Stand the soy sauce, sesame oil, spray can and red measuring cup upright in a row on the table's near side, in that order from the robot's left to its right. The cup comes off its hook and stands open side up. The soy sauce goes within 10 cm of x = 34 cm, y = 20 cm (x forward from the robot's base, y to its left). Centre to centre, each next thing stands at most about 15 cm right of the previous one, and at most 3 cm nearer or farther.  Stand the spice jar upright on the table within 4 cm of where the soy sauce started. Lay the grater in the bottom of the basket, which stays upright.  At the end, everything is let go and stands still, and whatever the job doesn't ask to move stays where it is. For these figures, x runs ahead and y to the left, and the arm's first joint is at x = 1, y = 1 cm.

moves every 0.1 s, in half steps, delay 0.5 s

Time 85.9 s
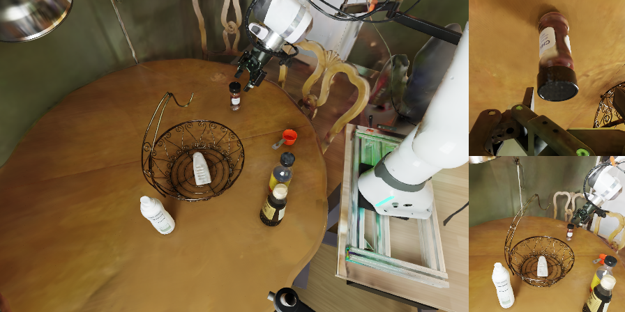C557 R504651430445580476537498407084e591526368

R472532514
R476528515
R478522515
R479520518
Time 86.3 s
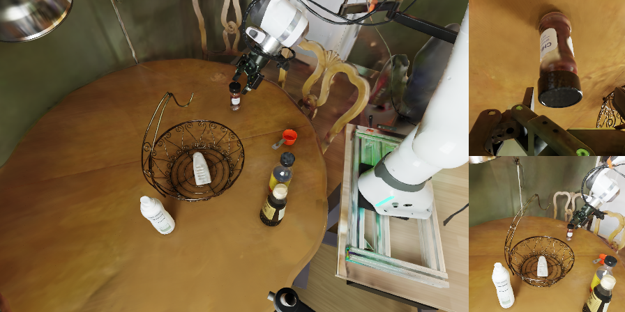C557 R502654430445580476537498407084e589527370

R481518518
R482518516504502499460
R482518516504502499460
R485516513504500499460
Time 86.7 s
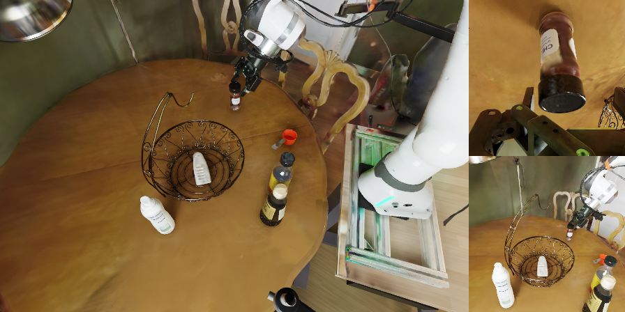C557 R500656430445580476537498407084e588528371

R489512510502500499460
R496508507502500500460
R501502506500500500460
R506500501500500500460
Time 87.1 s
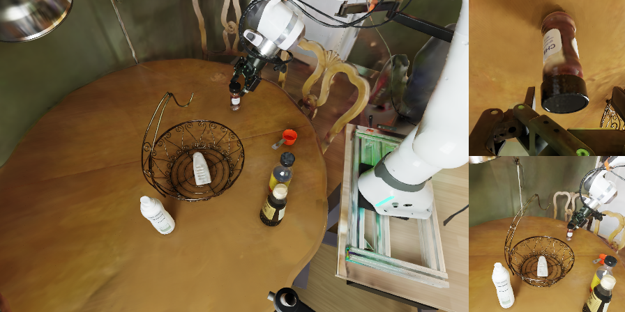C557 R500656430445580477537499407076e587529371

R506500499500500500460
R504500499500500500460
R505500497
R505500497
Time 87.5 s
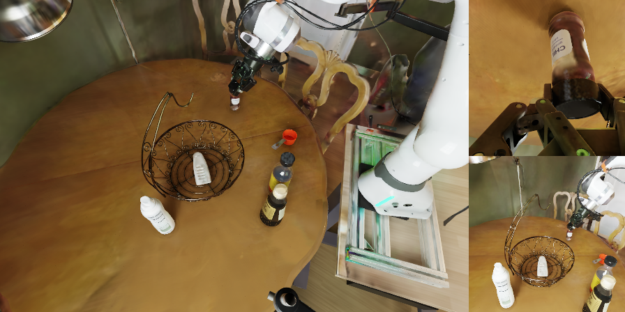C557 R497658432445581478537500407049e585530372

R505500497
R505500497
R505500497
R503500497
R503500497
R503500497
R503500497
R503500497
R503500497
R503500497
R503480497
R503458497
R499422471498502500490
R490388444498504500490
R484362412498508500490
R485384423498508500490
R489384413499512498490
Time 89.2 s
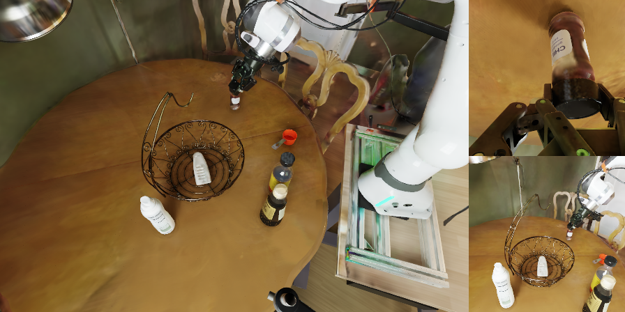C557 R498658432445581479537500407049e585530371

R491388407500514498490
R489384397501516496490
R485386390500516498490
R483392387502516499490
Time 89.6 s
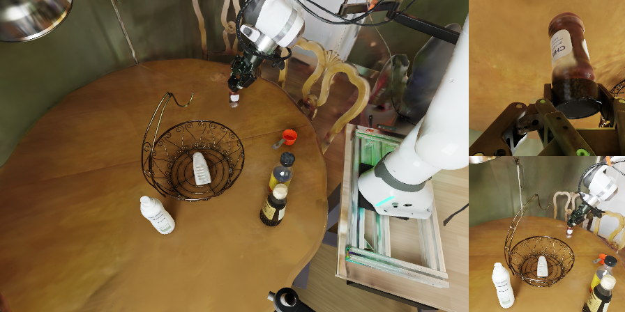C557 R496648426444580479536500407049e589525365

R485410396502514499490
R487424405502512499490
R485438412502512499490
R485446416502510499490
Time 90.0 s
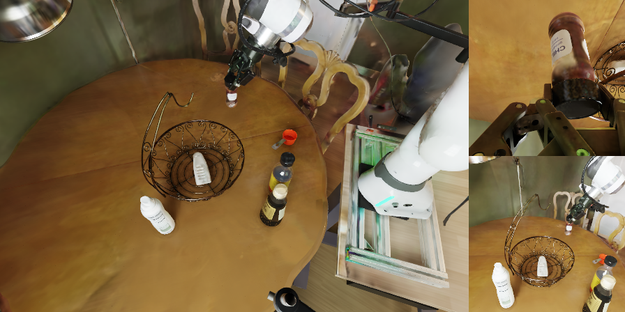C557 R494635413444580480532499405049e597518354

R481452415502510499490
R479456413502510499490
R475460412504508501490
R475462412504508501490
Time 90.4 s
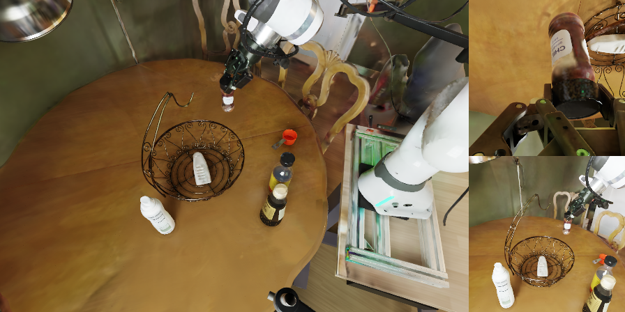C557 R491624397443580482529499404049e606514344

R473466412504508501490
R471468411502508500490
R469472411501508502490
R469474411501508502490
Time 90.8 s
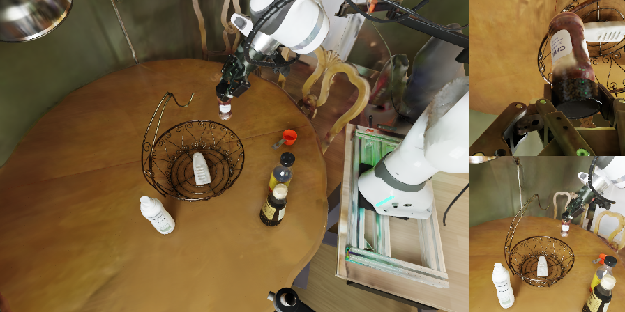C557 R489621383444581483527498404049e610513338

R469478411501506502490
R468480410501506502490
R466480410501506504490
R464482409501506504490
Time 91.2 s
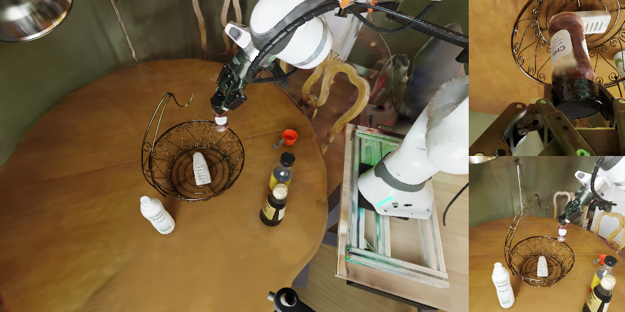C557 R486620370444581484526499404049e612512335

R462484409499506504490
R458486408499506504490
R455488410499506504490
R453488409499506504490
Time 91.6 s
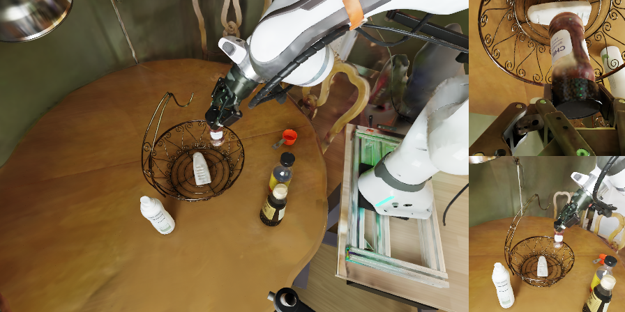C557 R483621356445582484527499404049e613513332

R450488406
R446486405499504504490
R442482404499502504490
R439480402
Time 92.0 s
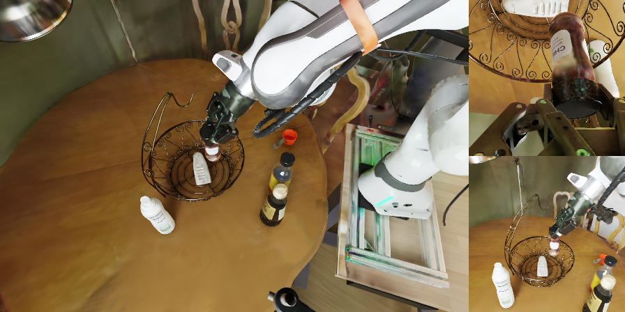C557 R480621343445582484527500404049e612513330

R437478401497500505490
R435478401495500505490
R435476401495498505490
R432472402494498507490
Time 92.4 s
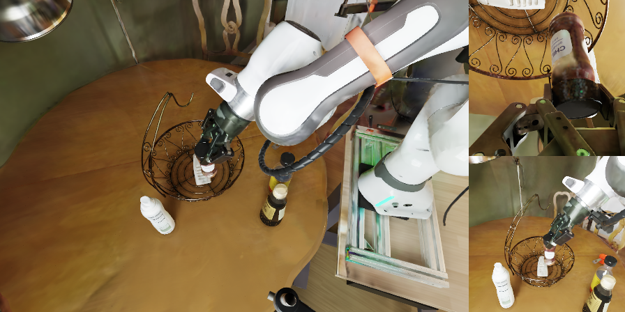C557 R478622330445582485527501404049e610513329

R435474401494496507490
R437476399492496506490
R444486397492494506490
R451492394492492506490
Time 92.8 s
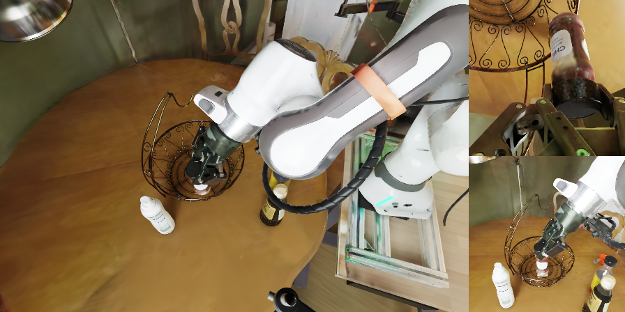C557 R474623316446583484530502405049e606514329

R459504392493490504490
R468510392491488504490
R475516398491488504490
R478520402492488506490
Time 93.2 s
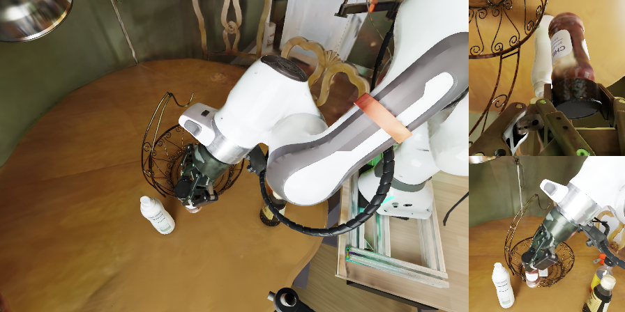C557 R469623304447583482535502406049e600515330

R483524408492488506490
R486528409492488506490
R490532409493488504490
R492534412493490504490
